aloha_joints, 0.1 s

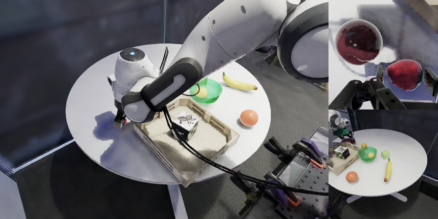R joints 19 63 5 -75 -8 155 -13, 731 311 23, 25 11 -96, -65 75 -8, 62. Camera 225 498 612, 54 -44 -71, -62 -78 1
[0.327, 1.104, 0.092, -1.307, -0.141, 2.700, -0.224, 0.70]

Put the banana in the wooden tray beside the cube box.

[0.333, 1.105, 0.088, -1.301, -0.144, 2.687, -0.221, 0.69]
